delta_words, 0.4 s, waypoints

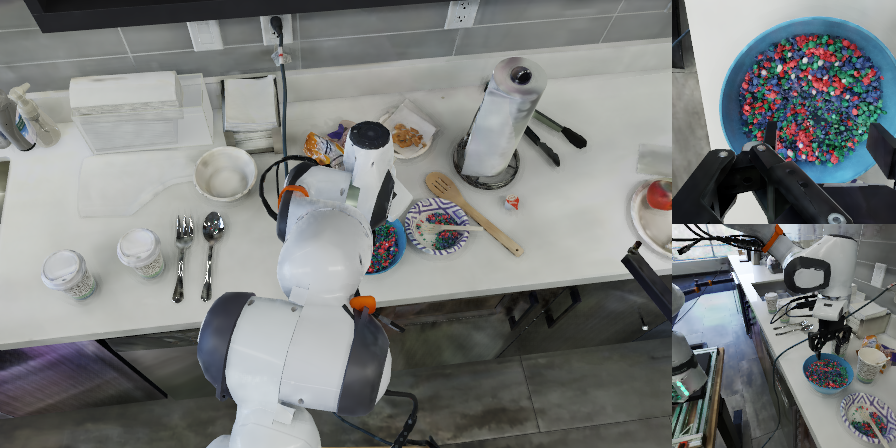R 77 1141 580, 3 100 0, -7 0 100, 68. Camera 1268, 1 89 46, 100 -1 0

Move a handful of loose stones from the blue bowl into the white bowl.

R left 1 down 5 away 11 cw 1 tipleft 2 open 1
